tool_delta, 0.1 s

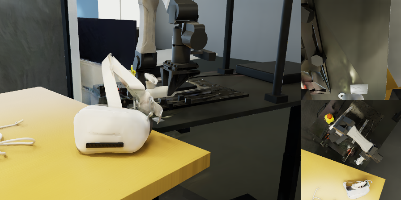R 53 258 963, -2 100 4, 41 5 -91, 30. Camera 347, 0 29 96, 100 0 0

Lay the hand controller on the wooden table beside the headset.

R475486485496501513470
